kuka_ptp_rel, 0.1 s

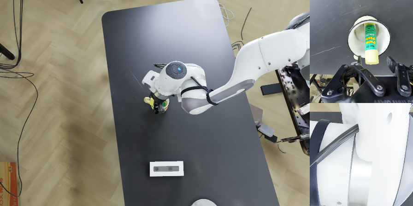R joints 1 60 -4 -68 8 143 -9, 821 -21 105, 26 1 -97, -6 100 -1, 60. Camera 857 301 1174, -4 -29 -96, -99 16 -1

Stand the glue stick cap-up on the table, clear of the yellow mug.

PTP_REL {A1 -0.07, A2 -0.06, A3 0.03, A4 -0.15, A5 -0.03, A6 0.09, A7 -0.01}
GRIP(59.6)
